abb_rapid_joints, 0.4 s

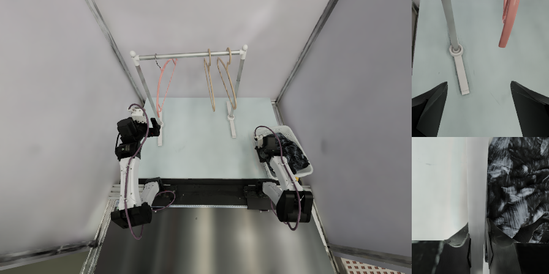R joints -1 55 32 -39 5 -17, 198 -333 67, 45 -11 -88, 20 -96 22, 13. L joints 12 49 57 -31 16 4, 290 322 288, 92 -10 -38, -8 -99 7, 86. Camera -168 16 950, 51 1 -86, 1 -100 -1
T_ROB_R: MoveAbsJ [-1.2,54.9,31.7,-39.2,5.0,-17.0], vmax, fine, tool0;
T_ROB_R: g_MoveTo 13.1;
T_ROB_L: MoveAbsJ [12.1,49.3,57.3,-31.4,16.4,4.1], vmax, fine, tool0;
T_ROB_L: g_MoveTo 86.5;

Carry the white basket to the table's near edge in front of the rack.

T_ROB_R: MoveAbsJ [4.6,58.9,44.5,-49.6,16.2,-13.2], vmax, fine, tool0;
T_ROB_R: g_MoveTo 0.0;
T_ROB_L: g_MoveTo 87.0;
